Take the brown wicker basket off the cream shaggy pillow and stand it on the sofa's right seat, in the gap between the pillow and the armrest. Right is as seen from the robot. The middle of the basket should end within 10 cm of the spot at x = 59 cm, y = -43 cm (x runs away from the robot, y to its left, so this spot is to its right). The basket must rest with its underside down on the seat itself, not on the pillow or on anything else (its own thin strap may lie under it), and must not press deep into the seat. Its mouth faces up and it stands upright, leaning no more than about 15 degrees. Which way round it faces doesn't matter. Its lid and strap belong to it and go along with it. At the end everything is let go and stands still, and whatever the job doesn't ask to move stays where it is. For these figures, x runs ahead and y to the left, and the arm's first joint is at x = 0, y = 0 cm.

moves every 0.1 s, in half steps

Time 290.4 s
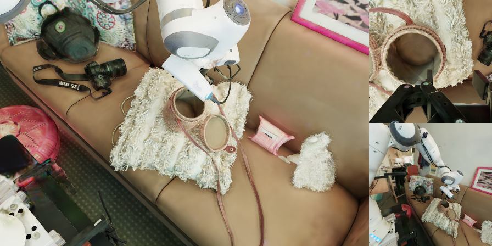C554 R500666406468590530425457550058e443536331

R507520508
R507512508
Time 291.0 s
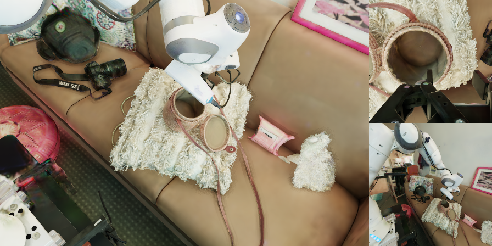C554 R501671408468590530425457549058e445540333

R503504505
hold
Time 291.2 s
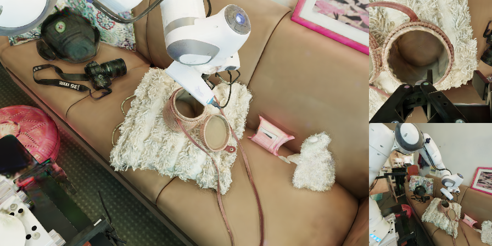C554 R501672408468590530425456549058e446540333

hold
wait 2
R488520508
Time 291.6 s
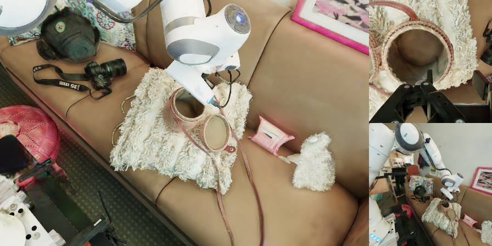C554 R501672408468590530425456549058e446541334

R477540513
R471562518
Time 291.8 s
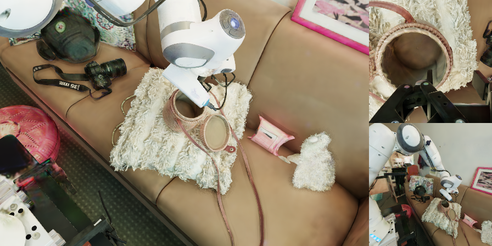C554 R498677410468590530425456549058e446543335

R475564521
R482550518
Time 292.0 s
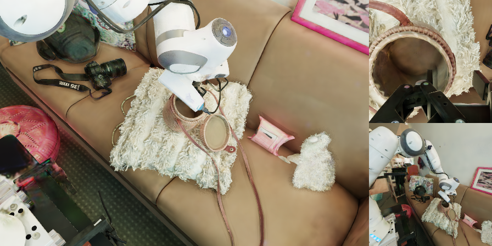C554 R495683412468590530425456549058e447546337

R486542517
R491530512
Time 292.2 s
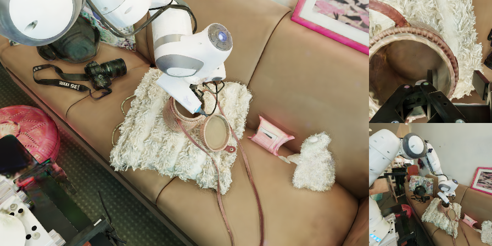C554 R493687413468590530425456549058e448548339

R493524511
R499512506500500500460
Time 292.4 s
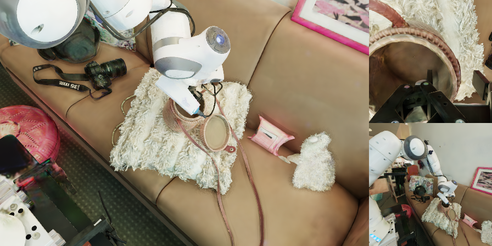C554 R493689414468590530425456549056e448550339

R502502502500500500460
R502500500500500500460
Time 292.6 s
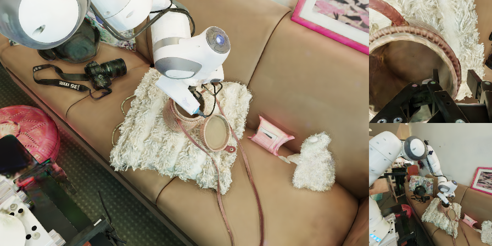C554 R493689414468590530425456549039e448550339

R500500500500500500460
R500500500500500500467
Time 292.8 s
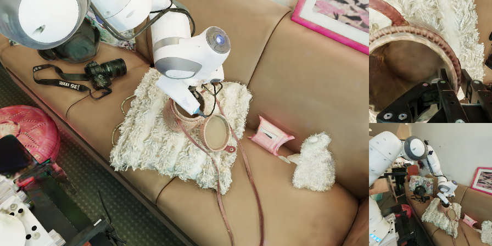C554 R493689414468590530425456549019e448550339

R500500500500500500477
R500500500500500500487
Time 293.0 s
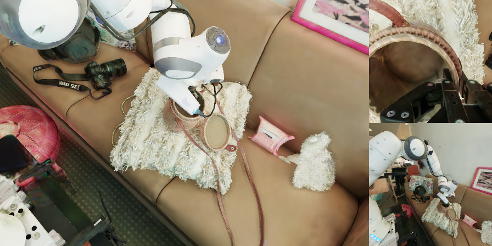C554 R493689414468590530425456549014e448550339

R500500500500500500487
R500500500500500500487
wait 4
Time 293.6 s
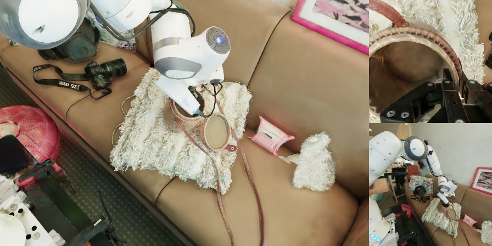C554 R493689414468590530425456549014e448550340

R505480497493500492490
R508460492487500487490
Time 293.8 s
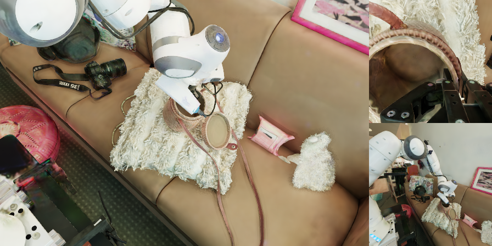C554 R494687414470591528423460550014e446548340

R508446493479500477490
R502452492473498474490
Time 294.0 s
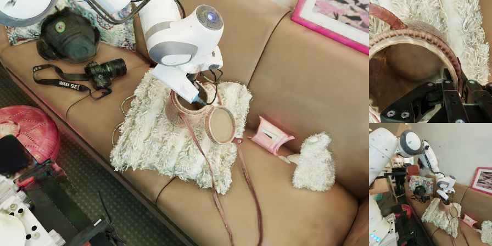C554 R495681413478595521420470552014e440544341

R502460492470498471490
R502456492472500471490
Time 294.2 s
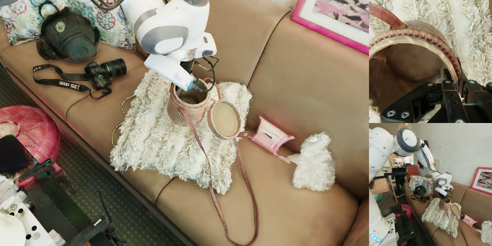C554 R494678413488599510417484554014e434541344

R504468493484502482490
R502490490495502495490
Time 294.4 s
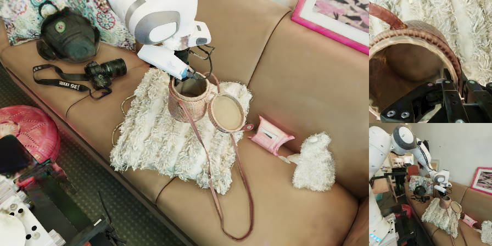C554 R494674413493600506417491555014e430539345

R508506490
R507502495
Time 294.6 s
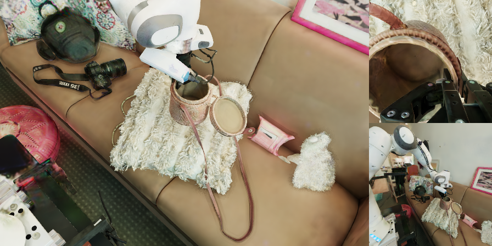C554 R495675412493600506417491555014e430539345

R499498506
R497500503
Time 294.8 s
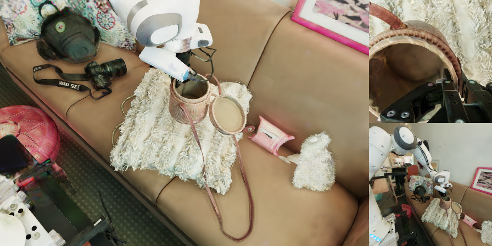C554 R495675413493600506417491555014e430539345

hold
hold
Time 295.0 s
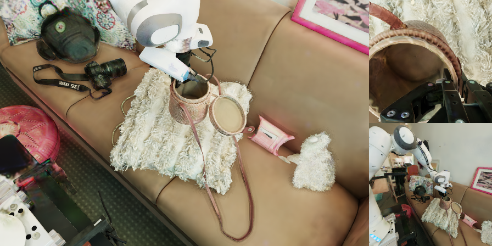C554 R495675412493600506417491555014e430539345

hold
hold
hold
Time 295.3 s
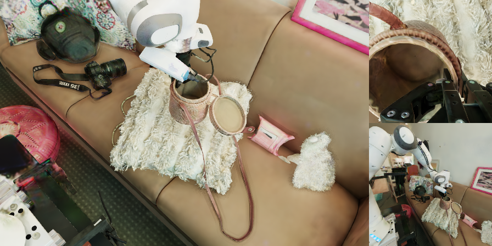C554 R495675412493600506417491555014e430539345

R521500478500502500490
R542498458500506500490
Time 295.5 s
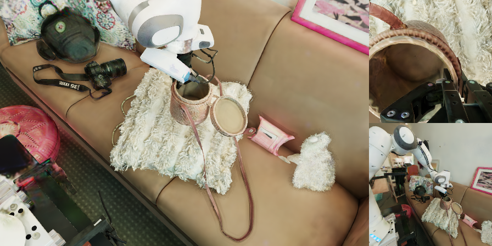C554 R497675410493600506418491556014e431539344

R537498461
R532496466500504500490
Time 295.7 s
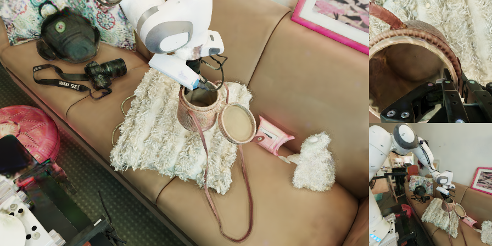C554 R502675406494600506419491558014e434539342

R530500466498508500490
R548500451498510500490
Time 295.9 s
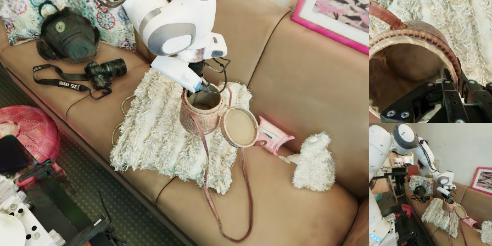C554 R506675401494600505421492561014e435539342

R552502448500510500490
R547502455500512500490
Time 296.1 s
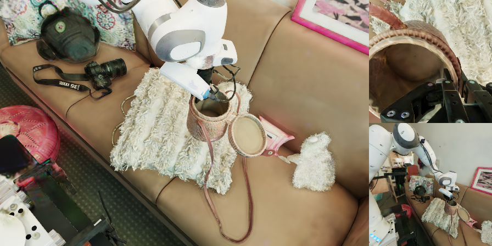C554 R511675396495600506423492564014e437539340

R544504457500512500490
R549504456500512500490
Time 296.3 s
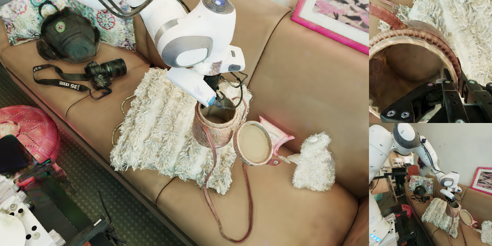C554 R516676391495600506427493568014e439539339

R549506454500512500490
R547506455500512500490
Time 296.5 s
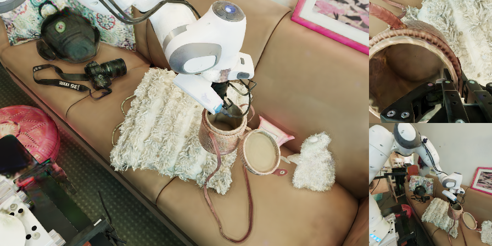C554 R522676386496600506430493571014e441540338

R546508457500514502490
R547508455500514502490
